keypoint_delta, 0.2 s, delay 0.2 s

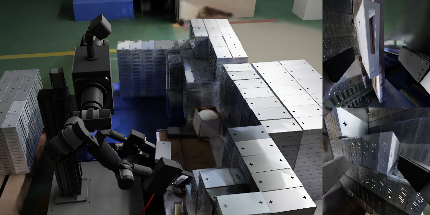R 96 1089 1029, 81 53 23, 51 -85 14, 85. L -67 1387 1568, 88 47 -5, -47 88 2, 76. Camera 1416, 0 56 83, 100 0 0

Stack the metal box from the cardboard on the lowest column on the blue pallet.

R498502500498505498503497500 L539505494509480501487527503
